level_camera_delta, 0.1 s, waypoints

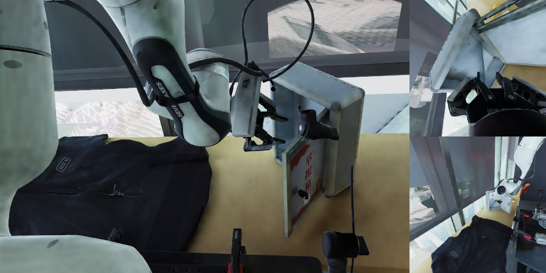R 105 554 734, 78 58 23, -24 62 -75, 51. Camera 739, -8 60 80, 99 14 0

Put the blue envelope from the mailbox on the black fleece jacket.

R535531518490493498499
